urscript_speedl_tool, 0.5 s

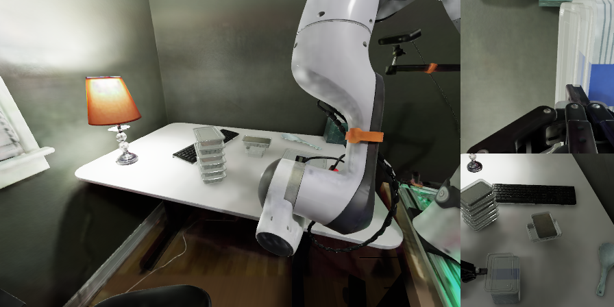R 240 301 514, 47 1 88, -1 100 -1, 1. Camera 414, 0 45 89, 100 0 0

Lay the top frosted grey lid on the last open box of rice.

speedl(in_tool([-0.101, -0.063, 0.084, -0.26, -0.12, -0.02]), a=5)
rq_move(255)
